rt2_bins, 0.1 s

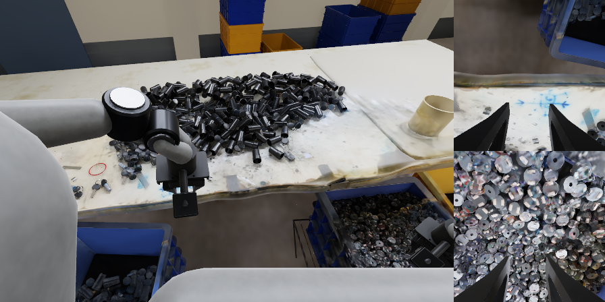R 276 -425 390, -1 1 -100, 85 52 0, 33. L 371 157 546, 8 10 -99, -19 98 8, 37. Base. Camera 65 58 972, 71 0 -71, 0 -100 0

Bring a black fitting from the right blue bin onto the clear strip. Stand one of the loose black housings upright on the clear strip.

0 128 128 128 128 128 128 160 143 112 128 127 127 126 147 128 128 128
